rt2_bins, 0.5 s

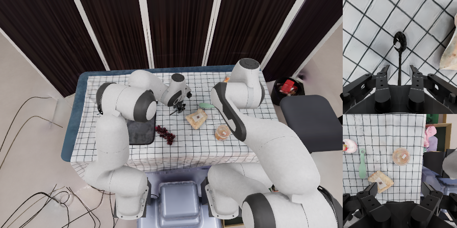R 327 -248 301, -1 1 -100, -100 -2 1, 85. L 501 -13 24, 0 0 -100, -80 -61 0, 39. Camera -141 20 1128, 48 0 -88, -1 -100 -1

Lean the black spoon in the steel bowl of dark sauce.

0 128 128 128 128 128 128 0 121 135 135 129 128 128 150
